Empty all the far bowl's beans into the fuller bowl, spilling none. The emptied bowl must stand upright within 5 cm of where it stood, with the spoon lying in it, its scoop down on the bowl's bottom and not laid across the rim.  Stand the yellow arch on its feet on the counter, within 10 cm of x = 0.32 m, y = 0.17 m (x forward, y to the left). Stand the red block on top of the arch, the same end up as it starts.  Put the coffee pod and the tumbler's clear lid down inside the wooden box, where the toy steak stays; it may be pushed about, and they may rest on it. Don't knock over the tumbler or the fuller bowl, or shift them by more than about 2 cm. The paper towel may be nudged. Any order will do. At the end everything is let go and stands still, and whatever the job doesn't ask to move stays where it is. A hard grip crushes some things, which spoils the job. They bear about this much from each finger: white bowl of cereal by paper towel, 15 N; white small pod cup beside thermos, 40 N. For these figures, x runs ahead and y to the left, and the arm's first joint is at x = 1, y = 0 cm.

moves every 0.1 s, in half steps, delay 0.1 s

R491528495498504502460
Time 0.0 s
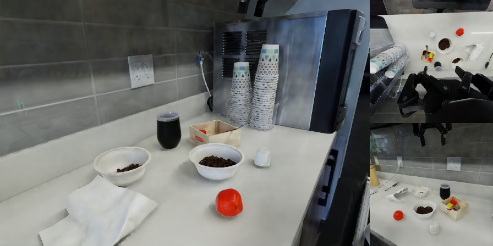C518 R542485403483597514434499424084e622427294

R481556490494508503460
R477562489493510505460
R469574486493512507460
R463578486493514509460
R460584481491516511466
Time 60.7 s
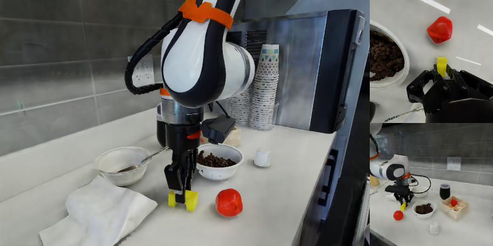C518 R496580355497599489463489408033e563425332

R502498498500500500510
hold
hold
hold
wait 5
R500468500
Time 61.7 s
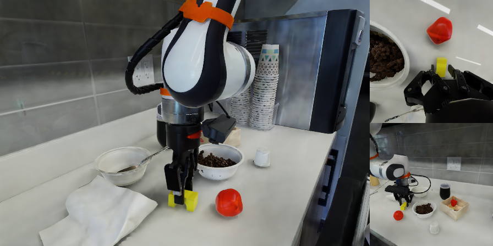C518 R497580355497599489463489408046e564425331

R500438500
R504402517500496500484
R510376535502492498484
R518374573504482498486
R522384601506476499500
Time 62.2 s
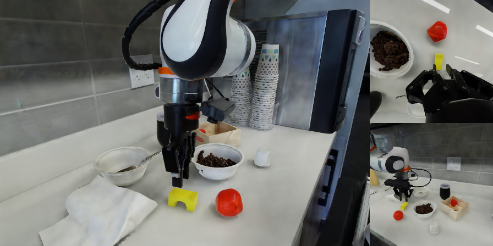C518 R496567357495599489465488407032e572421327

R525416612506474497500
R523446611504472496500
R518468605505472495500
R516488605505472493500
R514498606505472493500
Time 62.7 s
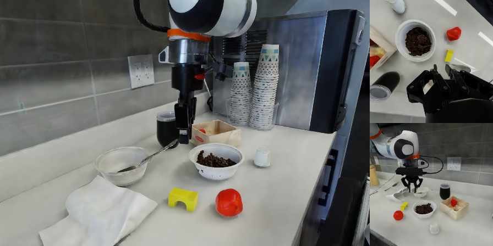C518 R499552375493599492480491402030e583419325

R512508608503472492500
R511516612503472490500
R511520616503472490500
R508522618505472491500
R510524618505472491500
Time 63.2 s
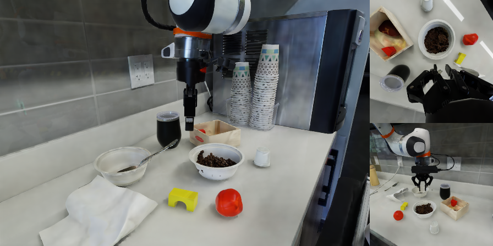C518 R502551392494600494497493400030e580420330

R510526618503472490500
R511528616503472490500
R510532618503472490500
R510534618503472490500
R513536616503472490500
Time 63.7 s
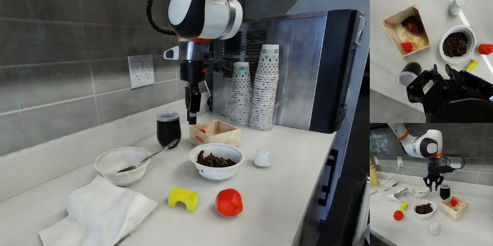C518 R504553410495600496513497401030e573423338

R513536616503472490500
R513536616503472490500
R513536616503474490500
R511536616503474490500
R512534608501476490500
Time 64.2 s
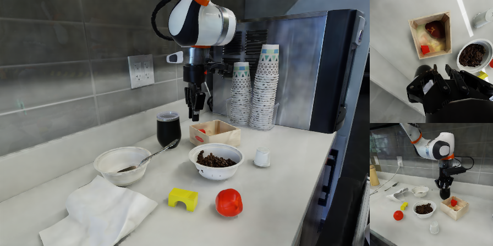C518 R506557428496600498529499404030e568428347

R509534598501478490500
R508530584501480490500
R506528565501484490500
R506524555501488490500
R506522549501490492500
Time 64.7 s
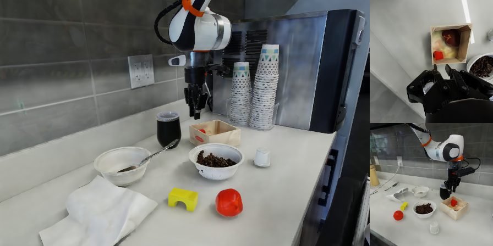C518 R508559441497600499540501408030e564433355

R507520545499490492500
R509520541499492492500
R508522539499492492500
R508522537499492492500
R506522537499492492500
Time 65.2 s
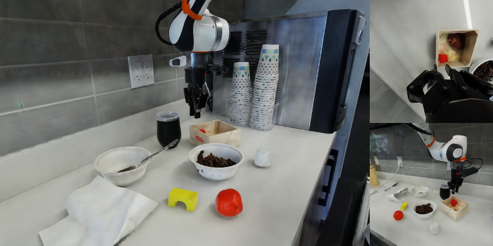C518 R508560446497600500544501410030e563435358

R506522533499494492500
R505520527499496492500
R506518521499496492500
R504518517499496492500
R504516517499498492500
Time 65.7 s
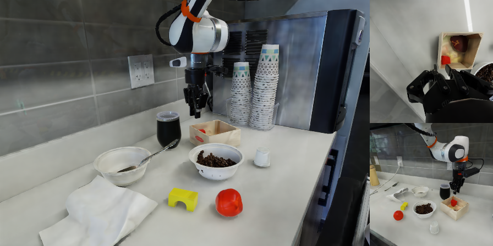C518 R508561449497600500546501411030e562437360

R506516515499498492500
R506516515501498494500
R505512513
R503506506
hold
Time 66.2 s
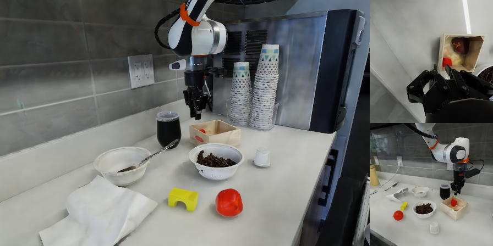C518 R509563451500600499548500412030e561438361

hold
R500496498
R500496496
R500496496
R500496496
R500496496
R500496496
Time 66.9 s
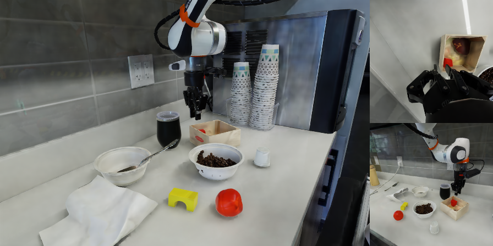C518 R509563451500600500547500412030e561439362

R500496496
R500496496
R506512497
R510530497500502500500
R510542497
R508550503
R501548510
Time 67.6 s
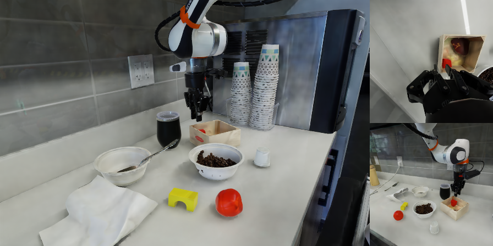C518 R510565450501600498547498412030e560439362

R496544516
R494542517
R494540517
R492540517
R492540517
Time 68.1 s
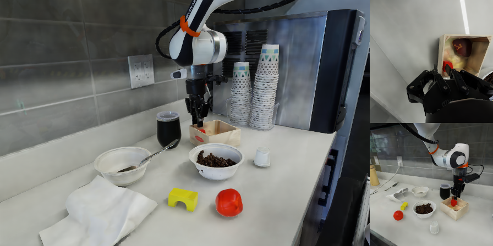C518 R511571450502600498547498412030e559441364

R495534509
R500528500
R505526491
R508526483
R508526481
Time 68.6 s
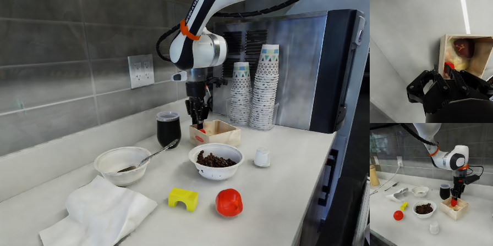C518 R511572451502600499547499412030e559442364

R508526481
R508496483
R506464487
R509444473504496504516
R515428459507490507516
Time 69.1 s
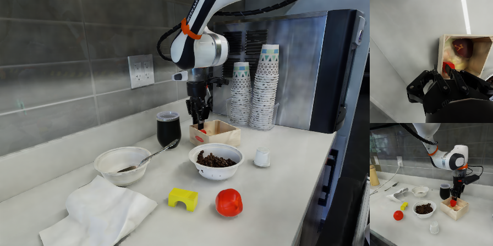C518 R511571450501600500547500411031e560440363

R520442450507488507514
R520462450507486505505
R519484458507486505500
R514498467507486505500
R511502473509486507500
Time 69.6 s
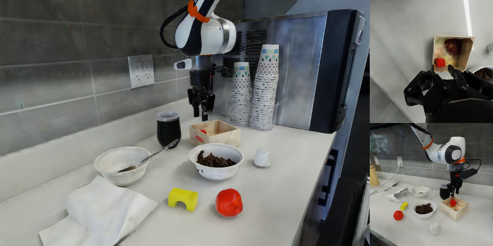C518 R514562443499600503550503413046e565433356

R509502477509486507500
R509498479509486507500
R506498485507488505500
R505496491505492505500
R502498496505492505500
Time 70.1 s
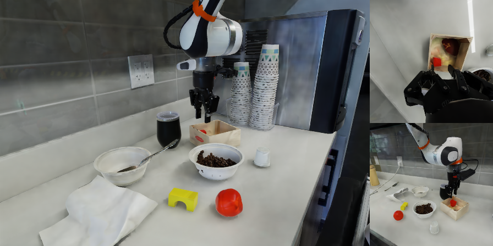C518 R515562440497600505553506416046e567431353

R500500498505494505500
R500500500504494502500
R500502500504494502500
R500500500504494502500
hold
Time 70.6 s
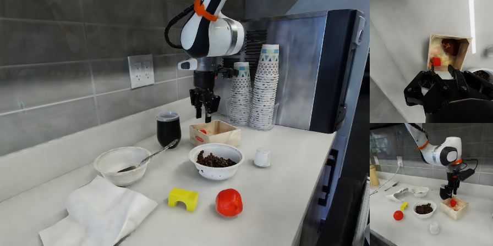C518 R515562439497600506555507417046e568430352

hold
hold
hold
hold
hold
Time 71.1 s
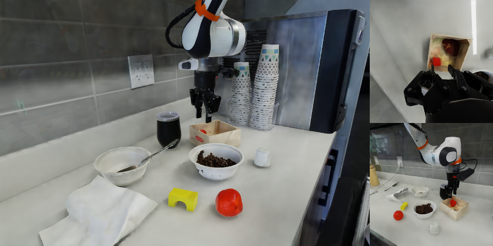C518 R515562439496600507556508418046e568430352

hold
R499514508512506497500
R500526514525512495500
R502540514531516494500
R503550512531518492500
R503556510521514494500
R503554510513510495500
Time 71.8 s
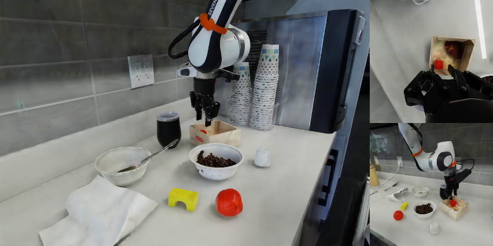C518 R515566441499598522553519417046e566430351

R502542514506508497500
R504536517504506496500
R502530516504506498500
R500528514504506498500
R500526514504506498500
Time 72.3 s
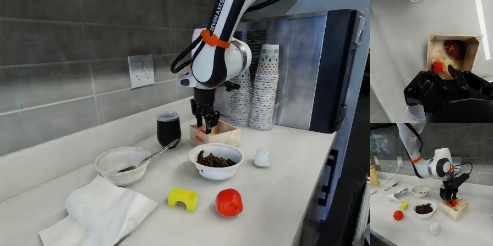C518 R516572440499597525551522417046e562432353

R503528512502504496500
R503528510502504496500
R503528510502504496500
R501524512504504498500
R503520510502504496500
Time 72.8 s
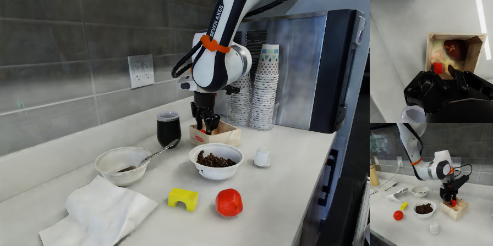C518 R516574440499597525551522417046e561434354

R503520508502504496500
R503520508502506496500
R503520508502506496500
R503520508502506496500
R503518508
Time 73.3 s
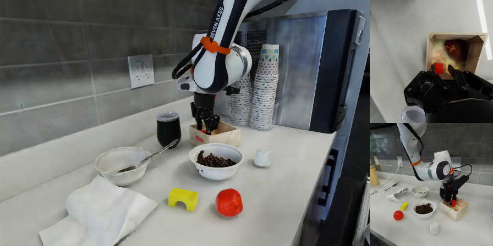C518 R516575440500597526550522417046e560434354

R499510510
R497500512
R495494509
R495492505
R498494502
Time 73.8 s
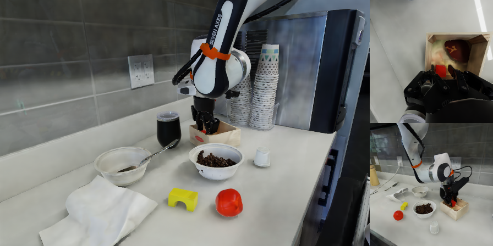C518 R516577442501596527549523416046e558436355

R500496498
R502498496
R502498496
R502498496
R502498496
R502498496
R502498496
R502498496
R502498496
R502498496498500500460
R502498496498498500460
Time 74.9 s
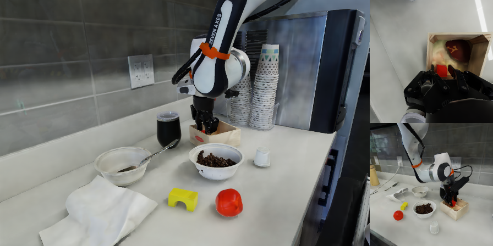C518 R516577442501596527549523416045e558436355

R502498496498498500460
R500496498498498500466
R500498498500498500469
R498498498500498502469
R500498498500498502469
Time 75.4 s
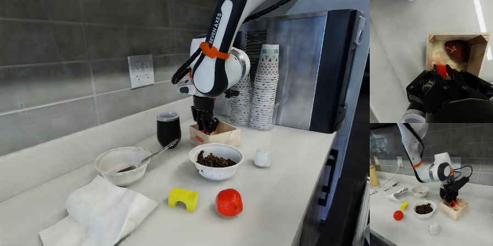C518 R516577442502596526549522416032e558436355

hold
hold
hold
hold
R508482499
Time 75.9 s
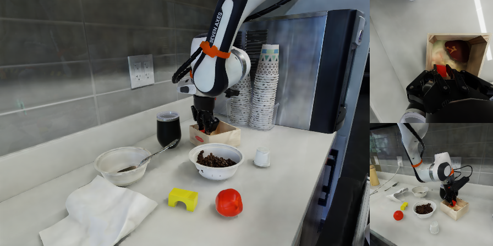C518 R516577442501597526550522416032e559435355

R514464498
R519426496
R523392495
R515380472
R510378449
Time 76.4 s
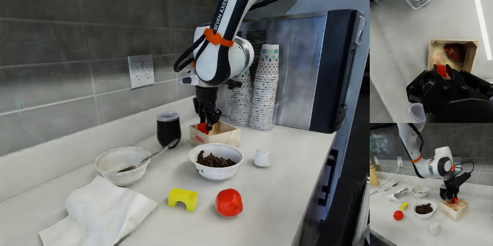C518 R518567442500596526550523416032e565431351

R501418420
R491458400
R482490391
R479506391498506498490
R478508395498506498490
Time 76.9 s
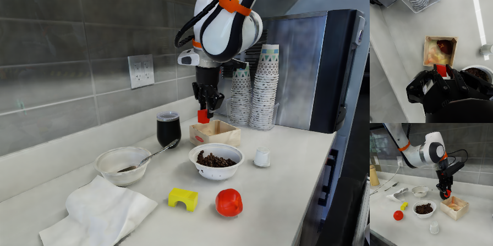C518 R517554428500596526552523418032e576423339

R478506399500506500490
R477502403500508500490
R479500403502508500490
R479498405502508500490
R477498403502506500490
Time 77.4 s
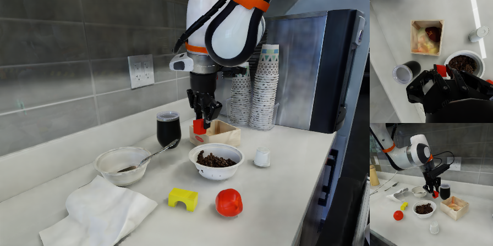C518 R512556409500597526552522417032e579421333

R477498405502506500490
R477498405502506500490
R479498405502508500490
R479498405502508500490
R477498407502508500490
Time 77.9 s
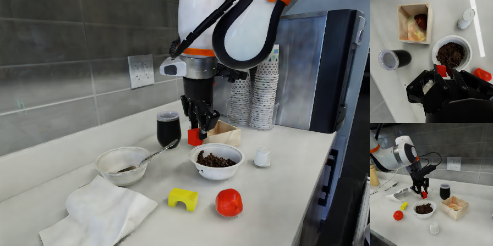C518 R508557391500597526552522417032e583419327

R477498407502506500490
R475498406502506500490
R475498406502506500490
R475498406502508500490
R475500406502508500490
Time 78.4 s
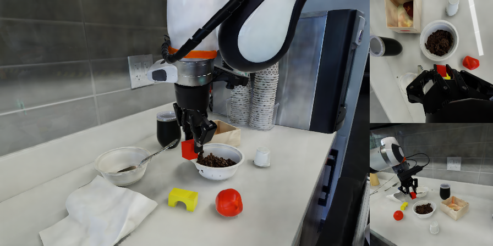C518 R504558373500597526552522418032e585419323

R474500408500508502490
R481500435500508502490
R485516452500508502490
R488528462498508500490
R488536466498508500490
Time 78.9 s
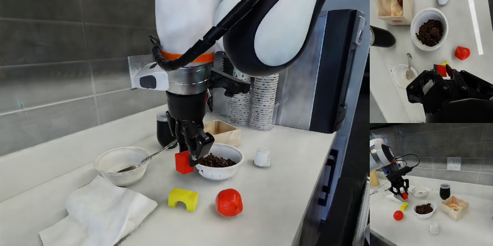C518 R501559360500596527553522418032e585419320

R485544474500508502490
R482546484500506502490
R481544490500506504490
R481540494498506504490
R480534496498506504490
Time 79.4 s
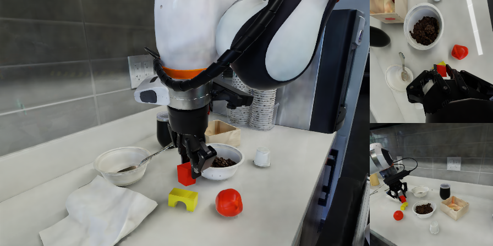C518 R502564356502596527552522418032e581419321

R480530500498506504490
R478530501500506504490
R477530503500506504490
R477526505500506504490
R475520505500506504490
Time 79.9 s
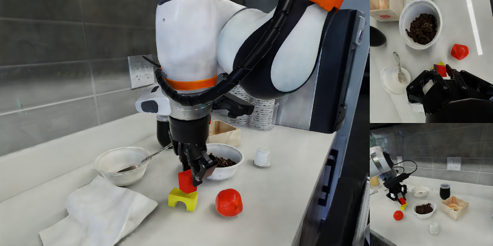C518 R502568355502596527552522417032e578420323

R475516505500506504490
R475512505500506504490
R475510505500506504490
R477510505500506504490
R479510504
